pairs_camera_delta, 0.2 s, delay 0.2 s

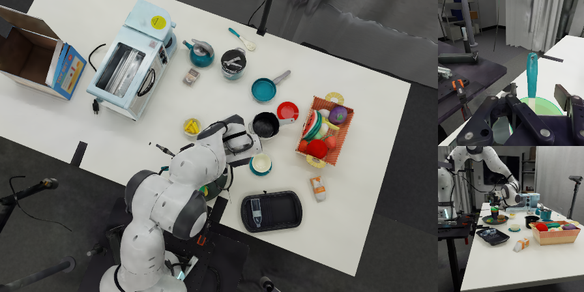R -172 80 1248, -94 26 22, -23 -96 17, 60. Camera 1395, 0 -17 -98

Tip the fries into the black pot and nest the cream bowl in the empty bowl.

position x=+59 y=-57 z=-9 rotation rx=+1.0 ry=+7.8 rz=+3.6 grip=+10
